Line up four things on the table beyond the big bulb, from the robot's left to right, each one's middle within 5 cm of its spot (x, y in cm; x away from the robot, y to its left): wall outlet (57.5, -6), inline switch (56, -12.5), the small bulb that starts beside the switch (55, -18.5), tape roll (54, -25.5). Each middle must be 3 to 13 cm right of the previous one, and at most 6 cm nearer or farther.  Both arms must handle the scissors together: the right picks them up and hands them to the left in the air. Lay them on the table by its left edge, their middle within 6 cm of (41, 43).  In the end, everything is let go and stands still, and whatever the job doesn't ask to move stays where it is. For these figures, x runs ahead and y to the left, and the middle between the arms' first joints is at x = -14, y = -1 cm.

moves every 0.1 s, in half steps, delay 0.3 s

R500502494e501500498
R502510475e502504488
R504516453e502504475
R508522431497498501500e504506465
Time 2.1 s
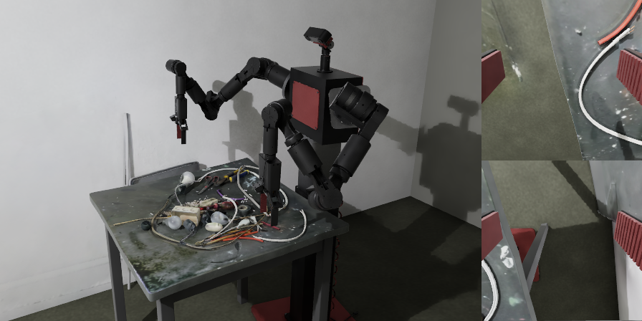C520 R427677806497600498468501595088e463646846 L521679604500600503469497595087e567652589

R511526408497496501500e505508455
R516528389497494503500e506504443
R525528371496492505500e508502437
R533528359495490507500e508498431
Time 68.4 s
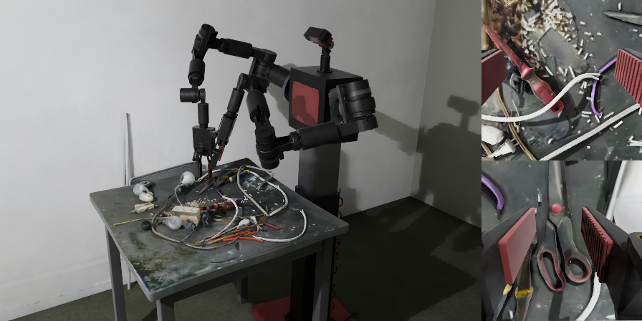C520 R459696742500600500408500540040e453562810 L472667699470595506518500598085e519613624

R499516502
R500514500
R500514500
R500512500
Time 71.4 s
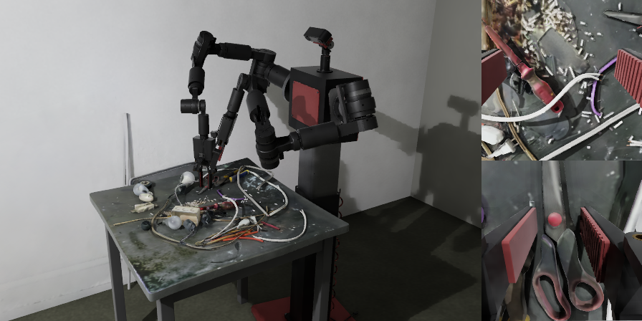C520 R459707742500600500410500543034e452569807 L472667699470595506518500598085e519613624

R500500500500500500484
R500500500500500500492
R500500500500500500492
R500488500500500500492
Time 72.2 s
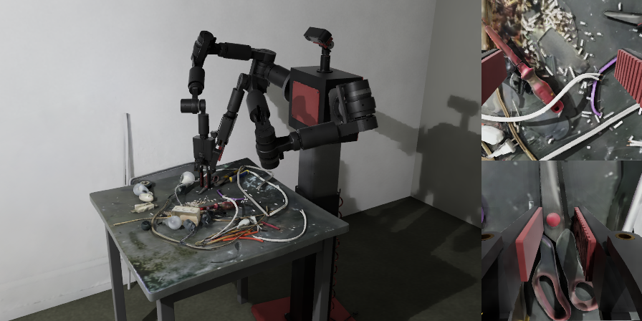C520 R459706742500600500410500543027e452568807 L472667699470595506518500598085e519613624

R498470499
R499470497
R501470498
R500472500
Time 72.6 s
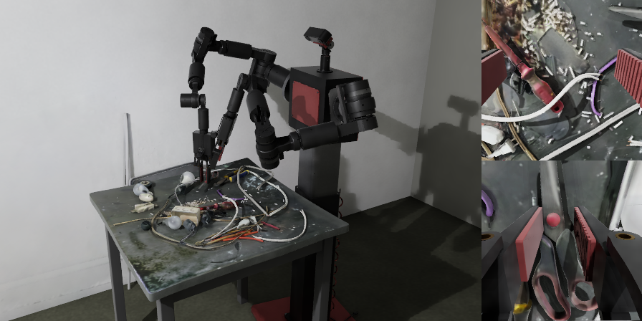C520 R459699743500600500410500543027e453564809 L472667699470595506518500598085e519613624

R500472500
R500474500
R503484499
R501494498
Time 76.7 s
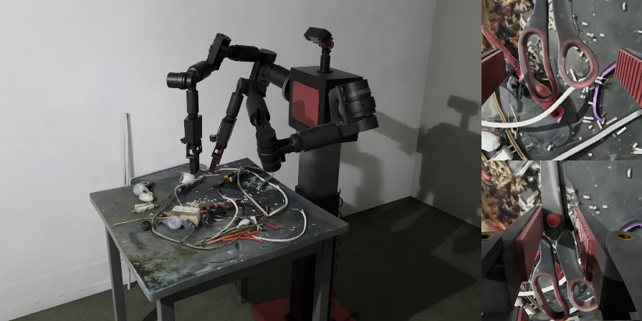C520 R452673702500600500529500596027e471571778 L471671699469595506518500598085e520616624

L500504500
L500504500
L497504501
L498506499
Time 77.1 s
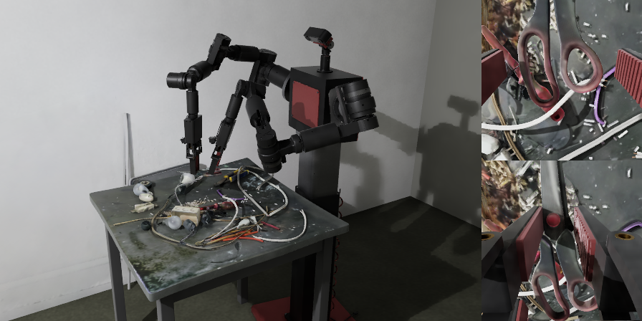C520 R452673702500600500529500596027e471571778 L470672699469595506517500599085e520616623

L500506500
L500506500
L497504501
L497504501
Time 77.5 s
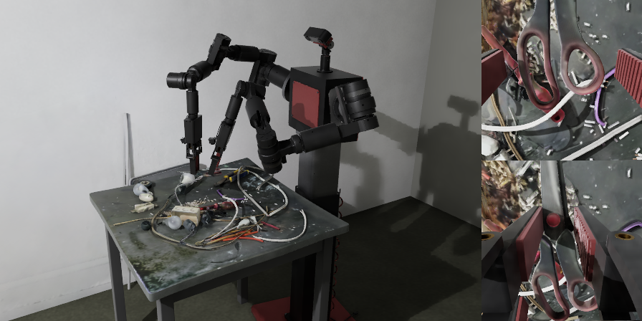C520 R452673702500600500529500596027e471571778 L470673699469595506517500599085e520617623

L500506500
L500506500
L498506499
L497504501
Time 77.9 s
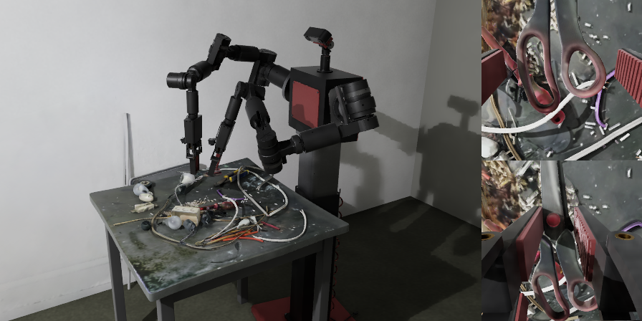C520 R452673702500600500529500596027e471571778 L470674698469595505517500599085e520617623

L499504502
hold
hold
hold
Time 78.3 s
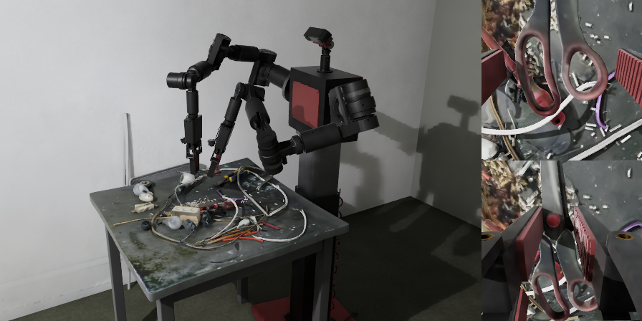C520 R452673702500600500529500596027e471571778 L469675698469595505517500599085e521617623

hold
L500500500500500500492
L500500500500500500492
L500502500500500500484
L500500500500500500484
L500500500500500500484
L500500500500500500484
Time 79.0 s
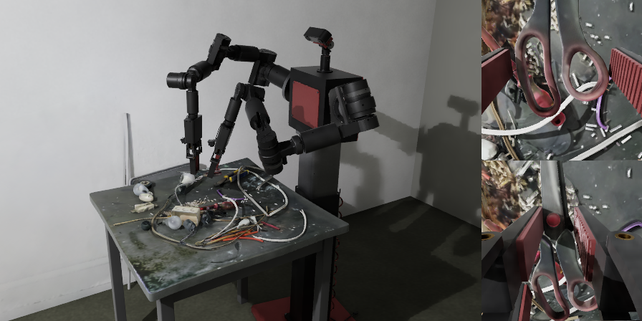C520 R452673702500600500529500596027e471571778 L469675698469595505517500599073e521618623

L500500500500500500492
L500500500500500500492
L500500500500500500492
hold
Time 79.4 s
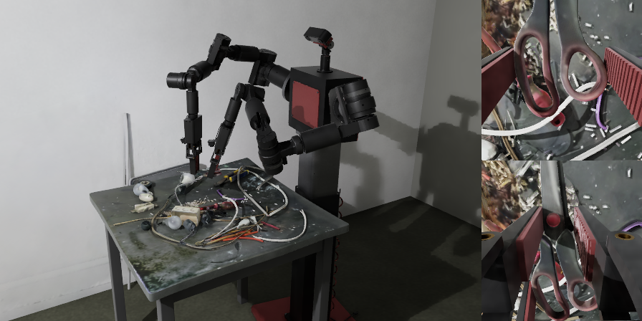C520 R452673702500600500529500596027e471571778 L469675699469595506517500599069e521618623

hold
hold
R500500500500500500520
R500500500500500500520
R500500500500500500517
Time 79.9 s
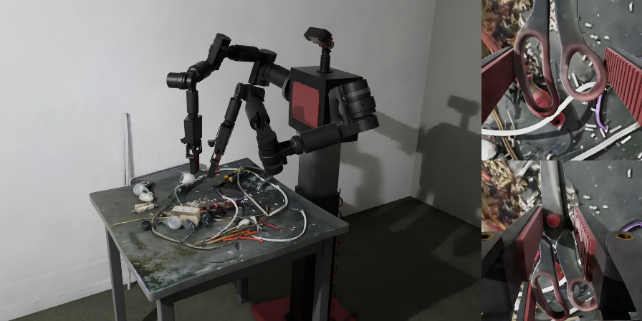C520 R452673702500600500529500596027e471571778 L469675699469595506517500599069e521618623

R500500500500500500505
hold
hold
hold
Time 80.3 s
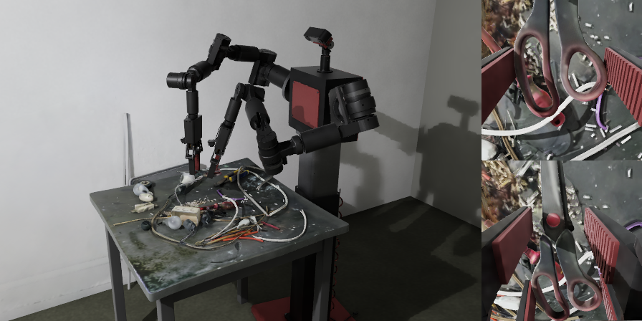C520 R452673702500600500529500596044e471571778 L469675699469595506517500599069e521618623

R500488500
R500476500
R500470500
R500470500
R501470498
R498472499
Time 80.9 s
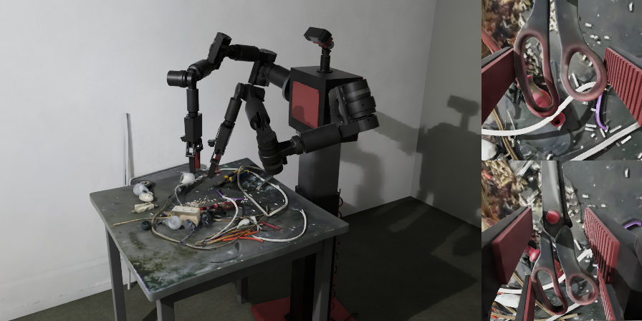C520 R453670702500600500529500596044e472569778 L469675699469595506517500599069e521618623

R498472499
R501472498
R501480498
R500490500
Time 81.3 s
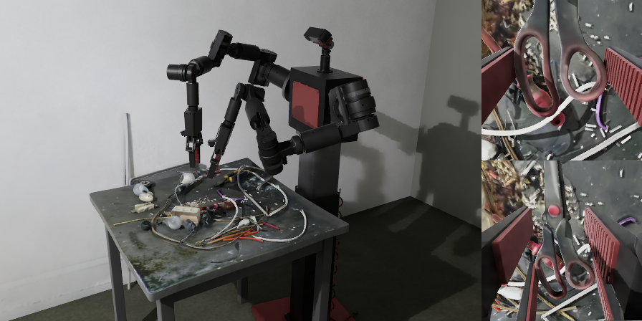C520 R453665702500600500529500596044e472567778 L469675699469595506517500599069e521618623

R500496500
hold
hold
hold
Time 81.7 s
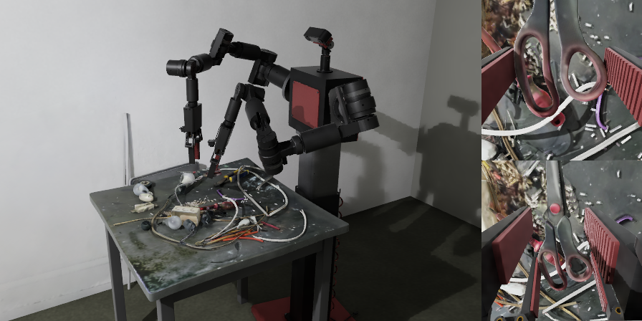C520 R452661702500600500529500596044e473566778 L469675699469595506517500599069e521618623

L499504491503498499490e505508491
L497512467505492498490e516528474
L496524433510484497490e534552453
L495538394512476496490e554572432
L498548355510468495490e576582419
L509556321508460496490e595584413
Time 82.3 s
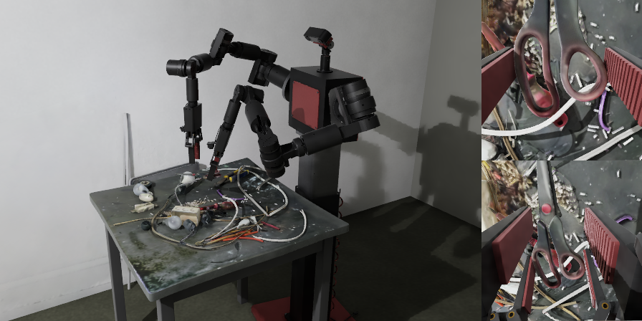C520 R452661702500600500529500596044e473566778 L469677694470595507513497599069e524622619

L522558289503456497490e615580409
L541558264499452496490e627568411
L558550259494452498490e631552419
L571538270488456498490e624534432
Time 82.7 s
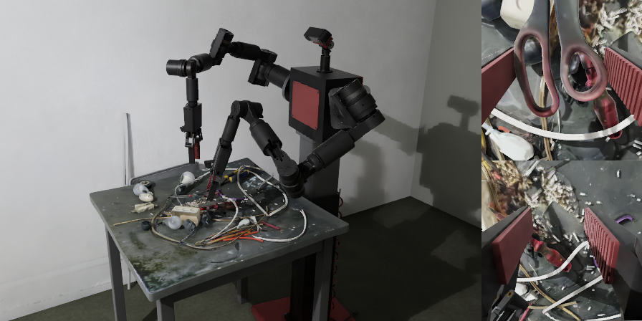C520 R452661702500600500529500596044e473566778 L468687662470595506488490599069e540638603

L575524300488462498490e609520445
L567512348490472499490e584510460
L545506408492484497490e551502476
L519502464496494499490e520500490
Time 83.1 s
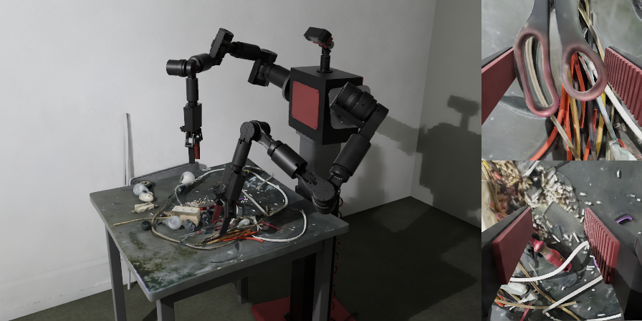C520 R452661702500600500529500596044e473566778 L480695615471595491457495590069e564648588

L503500492
hold
hold
hold
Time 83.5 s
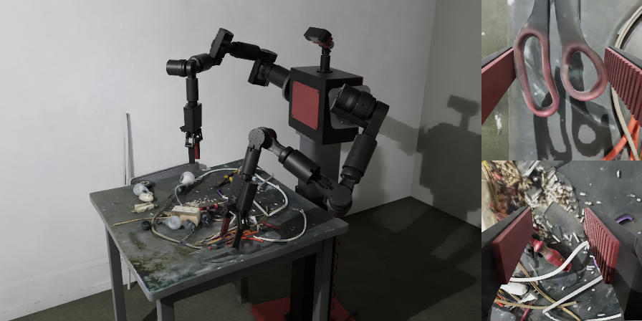C520 R452661702500600500529500596044e473566778 L488697598474595484448500585069e574649583

L500510500
L500518500
L502520501
L502518501
L500516500
L500514500
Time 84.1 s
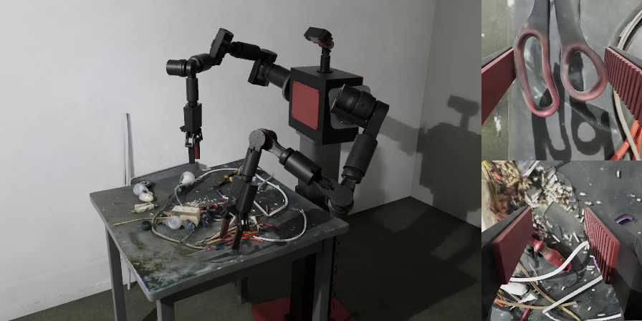C520 R452661702500600500529500596044e473566778 L487698597473595484448500585069e576649583

L502512501
L502512501
L500512500
L500510500
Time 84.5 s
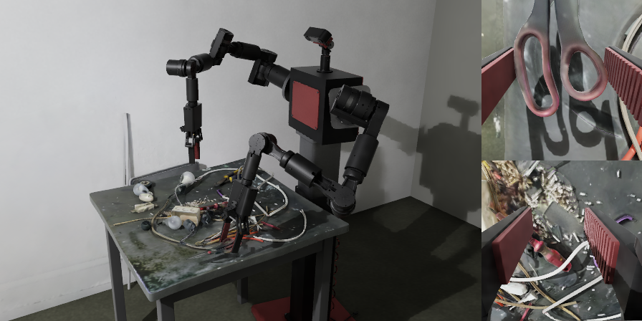C520 R452661702500600500529500596044e473566778 L487701597473595484448500585069e577650583

L500508500
L500508500
L502508501
L502506501
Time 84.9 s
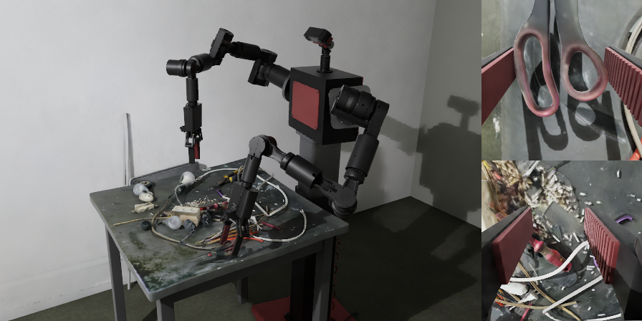C520 R452661702500600500529500596044e473566778 L487703597473595484448500585069e578650583

L500506500
L499506502
L499506502e501508509
L500504500
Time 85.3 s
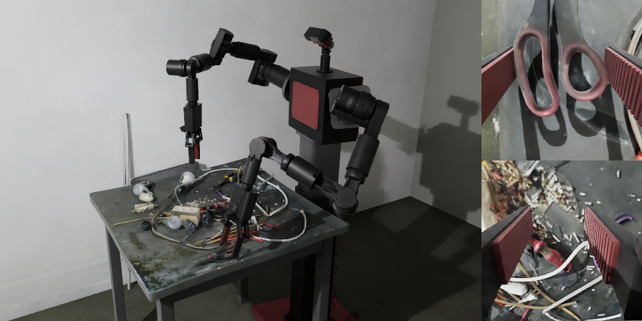C520 R452661702500600500529500596044e473566778 L487705597473595484448500585069e579651584

L500504500
L500506500
L500506500
L500506500
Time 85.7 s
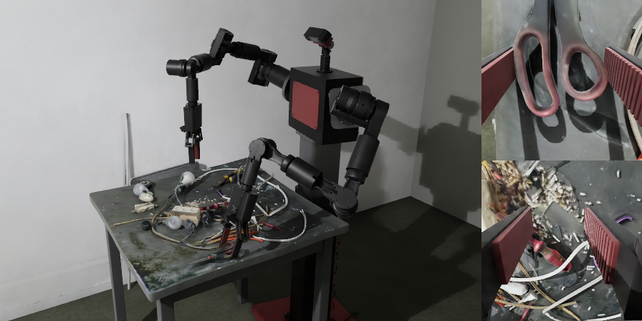C520 R452661702500600500529500596044e473566778 L487706598473595484448500585069e579652585

L500504500
L502504501
L500504500
hold
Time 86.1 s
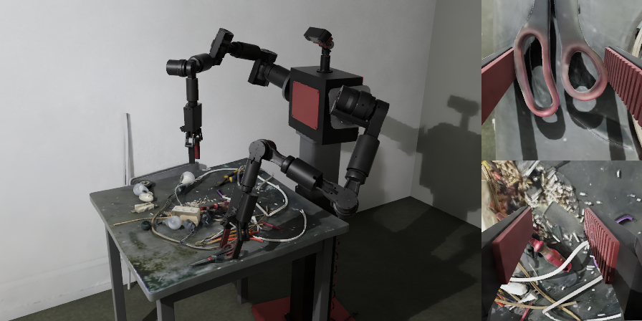C520 R452661702500600500529500596044e473566778 L487707597473595484448500585069e580652585

hold
hold
hold
L500500500500500500515
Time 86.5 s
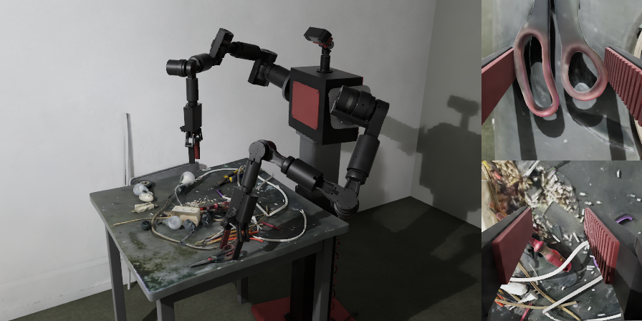C520 R452661702500600500529500596044e473566778 L487707597473595484448500585069e580652585

L500500500500500500515
L500500500500500500513
L499500502500500500505
hold
hold
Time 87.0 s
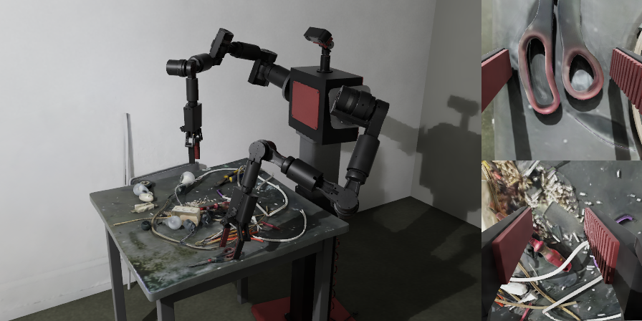C520 R452661702500600500529500596044e473566778 L487707597473595484448500585082e580652585

hold
L500488500
L500476500
L500472500
L500470500
L498470499
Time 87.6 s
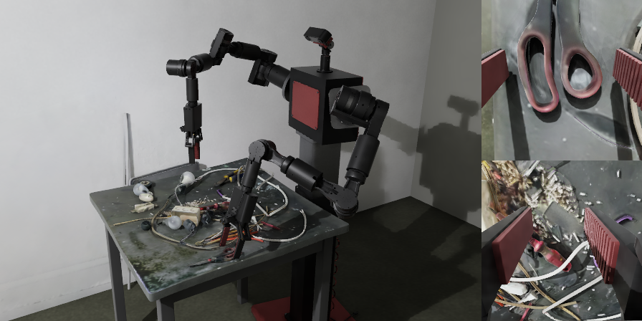C520 R452661702500600500529500596044e473566778 L487706598474595484448500586082e579652585

L498470499
L498470499
L498472499
L499480502
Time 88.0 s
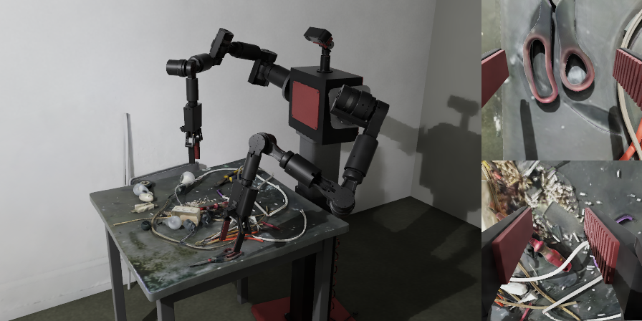C520 R452661702500600500529500596044e473566778 L488700598474595484448500586082e576650584

L499488502
L500496500
hold
hold
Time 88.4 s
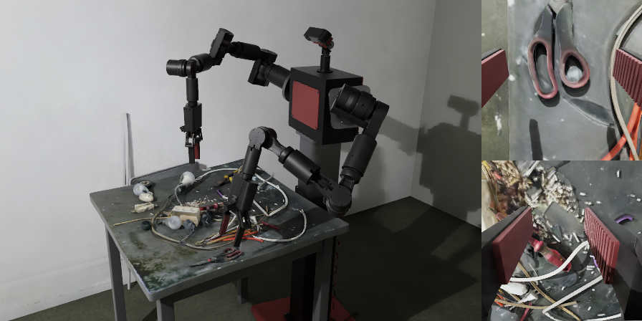C520 R452661702500600500529500596044e473566778 L487696598473595484448500586082e574649584

hold
hold
hold
hold
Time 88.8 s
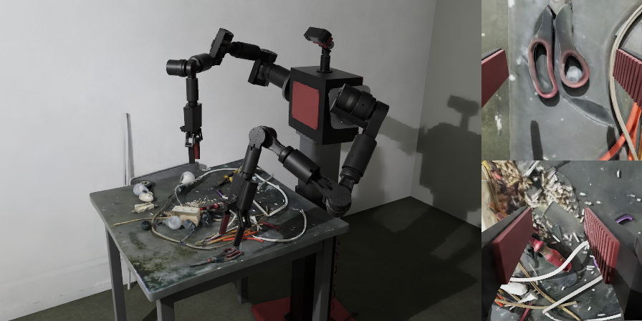C520 R452661702500600500529500596044e473566778 L487696598473595484448500586082e574649584

hold
hold
hold
hold
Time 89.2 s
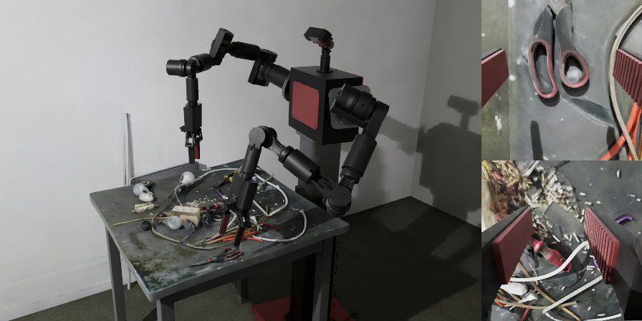C520 R452661702500600500529500596044e473566778 L487695598473595484448500586082e574649584

hold
hold
hold
hold
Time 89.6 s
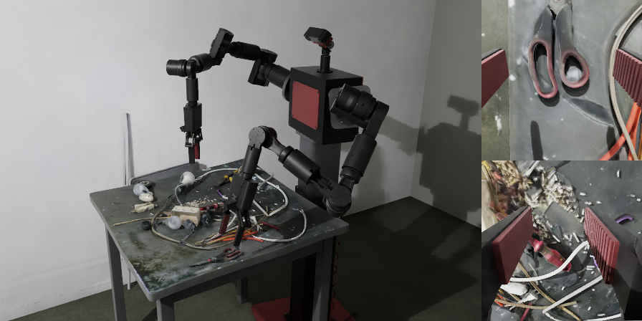C520 R452661702500600500529500596044e473566778 L487695598473595484448500586082e574649584

done
